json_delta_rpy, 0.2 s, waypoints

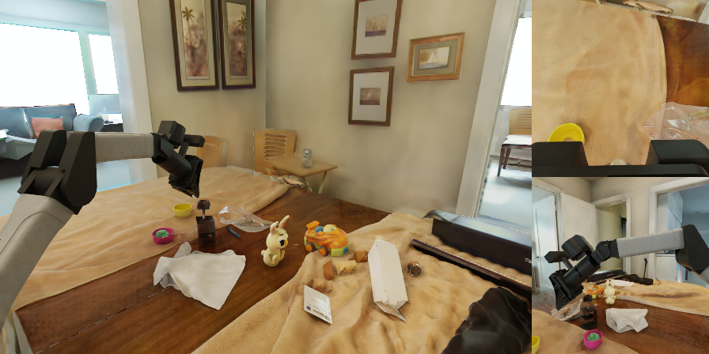R 538 347 114, 71 35 -62, 44 -90 0, 15. Camera 126 -466 437, 63 72 -29, 76 -65 0

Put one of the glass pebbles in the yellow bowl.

{"arm": {"position": {"x": -3.2, "y": 47.3, "z": 7.6}, "rotation": {"roll": 2.7, "pitch": -6.6, "yaw": 5.9}, "grip": 0.00}}
